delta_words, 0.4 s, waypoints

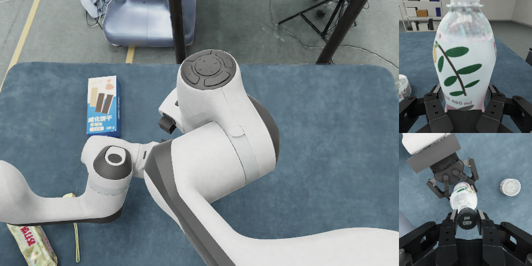R 11 612 216, 1 100 2, 57 -2 82, 28. L 10 785 209, 93 34 -13, -13 -1 -99, 61. Camera 867, -1 92 40, 100 1 0

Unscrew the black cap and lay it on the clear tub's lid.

R right 3 up 4 near 6 tipnear 1 ccw 2 close 28 L right 0 tipaway 0 close 39
